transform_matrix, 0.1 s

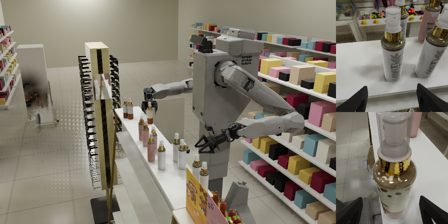R 391 -248 78, 19 89 -41, 98 -21 -3, 69. L 331 434 106, 91 -12 -39, -13 -99 0, 60. Camera 959 1704 822, -32 -88 -34, -94 34 0
right matrix: 0.111 0.976 0.186 0.391 0.395 -0.215 0.893 -0.248 0.912 -0.025 -0.410 0.078; gripper: 0.069
left matrix: 0.383 -0.129 0.915 0.331 -0.048 -0.992 -0.120 0.434 0.923 0.001 -0.386 0.106; gripper: 0.060

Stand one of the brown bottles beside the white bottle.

right matrix: 0.098 0.976 0.194 0.398 0.400 -0.217 0.890 -0.227 0.911 -0.009 -0.412 0.084; gripper: 0.066
left matrix: 0.383 -0.129 0.915 0.331 -0.048 -0.992 -0.119 0.434 0.923 0.001 -0.386 0.106
